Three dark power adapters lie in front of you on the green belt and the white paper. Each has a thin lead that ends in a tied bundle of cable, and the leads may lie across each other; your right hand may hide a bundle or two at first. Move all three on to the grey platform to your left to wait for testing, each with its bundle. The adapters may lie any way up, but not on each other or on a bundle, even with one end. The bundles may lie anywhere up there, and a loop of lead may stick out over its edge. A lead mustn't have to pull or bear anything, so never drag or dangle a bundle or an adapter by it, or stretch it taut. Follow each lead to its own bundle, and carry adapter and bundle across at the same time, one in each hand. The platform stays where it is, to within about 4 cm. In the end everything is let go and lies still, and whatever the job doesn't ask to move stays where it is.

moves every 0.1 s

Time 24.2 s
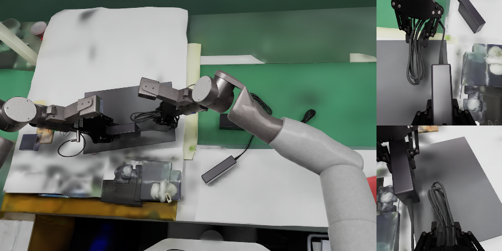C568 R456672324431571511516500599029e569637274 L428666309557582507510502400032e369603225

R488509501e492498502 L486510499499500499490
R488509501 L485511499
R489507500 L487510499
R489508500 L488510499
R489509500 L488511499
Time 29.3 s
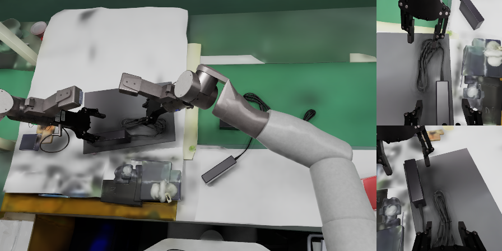C568 R449664323431571510516501599045e563631278 L421658311557582506511500401068e369602226

R546462503 L544463512
R530480503 L528480507
R511493503 L508494502
hold
hold
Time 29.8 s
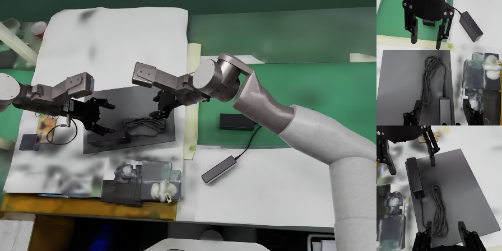C568 R458656324430571511516500599045e572628278 L430651313557582506510500401069e370599230

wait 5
R499500500e501500500
R497499500502499502500e502498500
R494499500504499503500e504496500
R493500500505500504500e506494501
R491499500505500505500e507492501
R491499500506500506500e509491501
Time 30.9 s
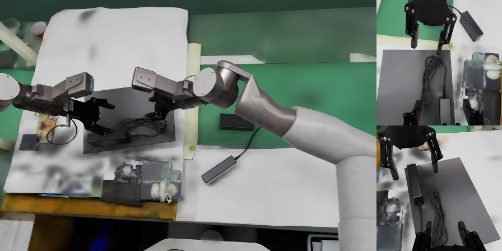C568 R454656324425564516516494599045e575625278 L430651313557582506510500401069e370599230

R490498501506502508500e510489501
R492499502504504509500e512488500
R496500504503506510500e513487500
R501501508501510511500e515485499
R509504513499514511500e516485498
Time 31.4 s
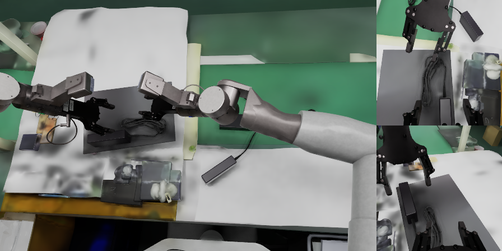C568 R451654326417547529530494595045e581619277 L430651313557582506510500401069e370599230

R519508520497518511500e516484497
R530513526494522510500e517484497
R543519531492527508500e517484496
R557525535491531506500e517484495
R572533534490534504500e517484494
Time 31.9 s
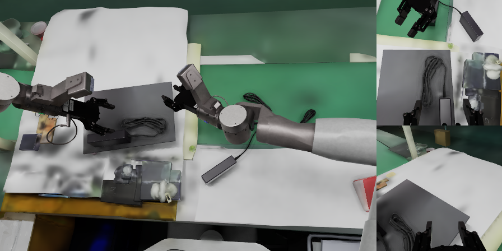C568 R473663341432539562571514569045e589611275 L430651313557582506510500401069e370599230

R587539532489537502500e517484493
R599544524488539500500e516485493
R609547513487541498500e515486492
R615547499487541496500e514487492
R614543486487539494500e514488492
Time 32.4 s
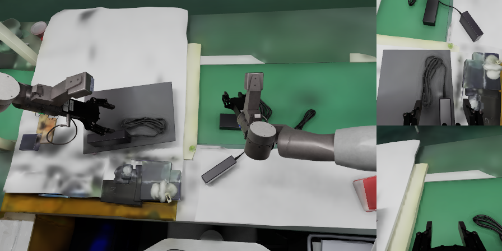C568 R527686346489557581598521499045e597605271 L430651313557582506510500401069e370599230

R611538474488538493500e513489492
R601531464489535493500e511491492
R589525458489531493500e510492493
R574518458491527494500e508493494
R558512462493522495500e506494495
